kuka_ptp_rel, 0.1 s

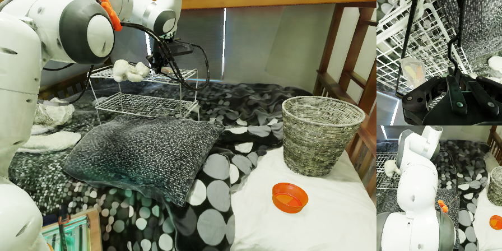R joints 37 30 12 -72 19 116 -65, 482 607 372, -12 45 -88, -97 -24 1, 10. Camera 230 -347 621, 33 81 -49, 92 -40 -4

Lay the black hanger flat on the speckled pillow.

PTP_REL {A1 -0.03, A2 0.04, A3 0.04, A4 0.08, A5 -0.05, A6 -0.04, A7 0.06}
GRIP(0.3)
